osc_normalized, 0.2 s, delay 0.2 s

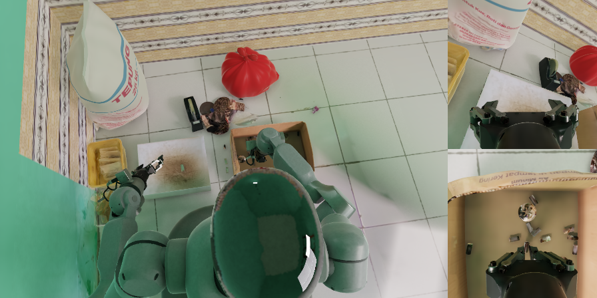R 449 -125 28, 7 5 -100, 99 9 7, 9. L 390 326 205, 68 -14 -72, 27 -87 42, 97. Camera 12 58 1509, 31 -2 -95, -2 -100 2

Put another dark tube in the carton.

[0.002, -0.001, -0.001, 0.000, 0.000, 0.000, 1.00, 0.000, 0.000, 0.000, 0.000, 0.000, 0.000, -1.00]
